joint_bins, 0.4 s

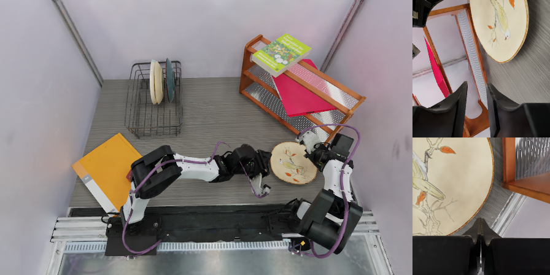R joints -31 61 31 -27 -17 -67, 232 -425 82, 60 -3 -80, 51 -75 41, 0. L joints -67 115 68 20 8 95, 227 -213 123, 20 -87 -46, -9 45 -89, 23. Camera -194 16 980, 52 1 -85, -2 -100 -2

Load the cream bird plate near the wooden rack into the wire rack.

128 128 128 128 128 128 0 128 130 128 125 127 127 68
